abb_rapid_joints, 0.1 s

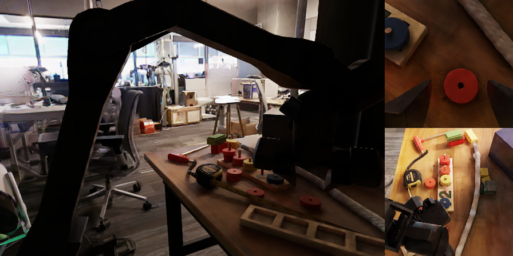R joints -20 110 89 -47 -23 -43, 441 -88 45, 46 25 -85, 47 -88 -1, 47. Camera 26 -325 249, 54 82 -21, 83 -55 -2
MoveAbsJ [-20.0,110.1,89.3,-47.3,-23.4,-43.3], vmax, fine, tool0;
g_MoveTo 47.2;

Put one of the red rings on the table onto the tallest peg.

MoveAbsJ [-20.0,111.6,89.5,-46.3,-24.1,-44.3], vmax, fine, tool0;
g_MoveTo 47.7;
